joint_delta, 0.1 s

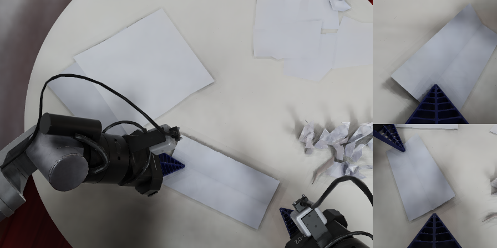R joints -5 -78 44 -126 -41 15 -85, 288 -168 62, 47 60 -65, 79 -61 0, 0. L joints -15 36 -30 -101 68 50 128, 337 36 15, 24 -72 -65, -89 -43 16, 0. Camera 140 -20 1096, 25 6 -97, 22 -97 0

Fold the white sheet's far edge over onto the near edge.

R500500502503500496498500 L501505504484499504489500
